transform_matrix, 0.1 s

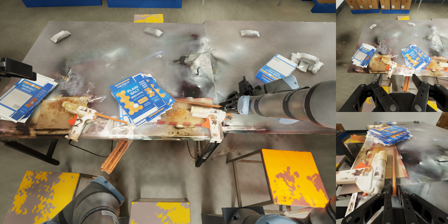R 541 -309 15, 12 70 -71, 98 -17 0, 22. L 380 372 421, 49 0 -87, 1 -100 0, 88. Camera 77 -4 744, 51 -2 -86, -2 -100 1
right matrix: 0.123 0.985 0.121 0.541 0.696 -0.173 0.697 -0.309 0.708 -0.002 -0.707 0.015; gripper: 0.022
left matrix: 0.874 0.005 0.485 0.380 0.006 -1.000 0.000 0.372 0.485 0.003 -0.874 0.421; gripper: 0.088

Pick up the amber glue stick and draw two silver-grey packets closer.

right matrix: 0.123 0.985 0.118 0.542 0.698 -0.170 0.696 -0.306 0.706 -0.003 -0.709 0.012
